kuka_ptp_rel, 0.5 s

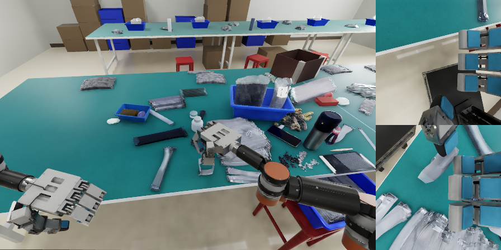R joints 147 -84 5 77 -28 -33 -91, 551 -65 102, -6 3 -100, -99 -9 6, 0, tips -99 -74 130, -83 -87 117, -50 -87 90, -26 -103 86. L joints -139 -26 -24 97 20 71 105, 310 350 81, 4 -3 -100, 31 -95 4, 18, tips -99 69 133, -89 99 125, -63 115 123, -36 126 115. Torso joints 488. Base. Head 0 41. Camera 126 1 652, 75 0 -66, 0 -100 1

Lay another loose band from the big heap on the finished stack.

R: PTP_REL {A1 6.31, A2 1.03, A3 2.40, A4 7.23, A5 14.53, A6 -5.04, A7 -10.93}
L: GRIP(18.8)
